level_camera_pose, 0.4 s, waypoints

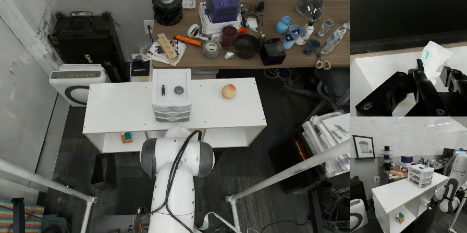R 12 1254 431, 1 93 36, -100 -3 9, 28. Camera 1315, 0 89 46, 100 0 0
R503813358501593536400497509028

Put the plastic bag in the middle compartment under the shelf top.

R501820372502588547400500505000
